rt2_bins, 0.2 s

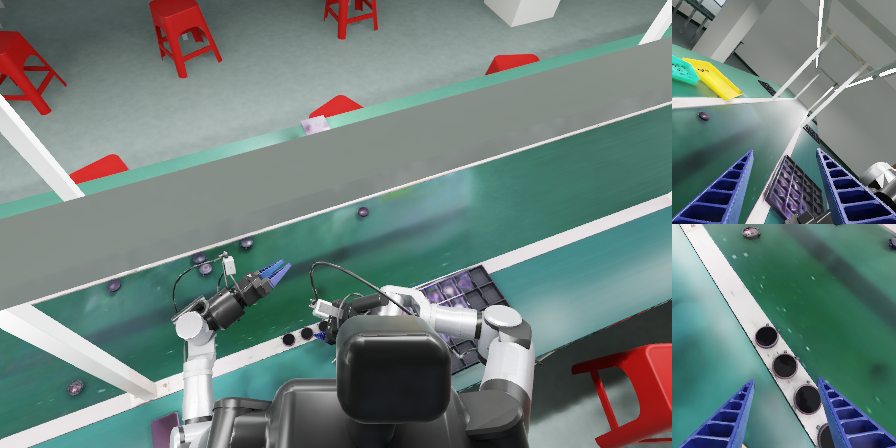R 348 103 112, 15 71 -69, 98 -21 0, 61. L 456 189 295, 66 -74 11, -58 -41 71, 61. Camera -83 49 1292, 56 0 -83, -1 -100 0

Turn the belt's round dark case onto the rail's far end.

1 128 128 128 128 128 128 103 128 128 128 128 128 128 101
